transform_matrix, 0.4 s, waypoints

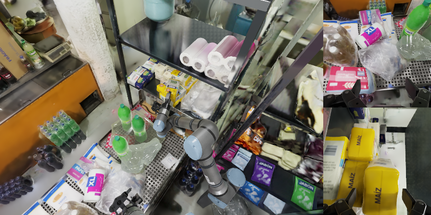R 691 -430 321, 40 -91 -6, 3 -5 100, 88. L 374 313 418, 49 1 -87, -1 -100 -1, 87. Camera 178 274 1341, 38 -45 -81, -76 -65 0
right matrix: 0.914 0.027 0.405 0.691 0.406 -0.052 -0.913 -0.430 -0.004 0.998 -0.058 0.321; gripper: 0.088
left matrix: 0.870 -0.008 0.493 0.374 -0.013 -1.000 0.006 0.313 0.493 -0.011 -0.870 0.418; gripper: 0.087

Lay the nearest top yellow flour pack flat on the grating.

right matrix: 0.914 0.025 0.405 0.698 0.406 -0.051 -0.913 -0.443 -0.002 0.998 -0.057 0.322
left gripper: 0.088
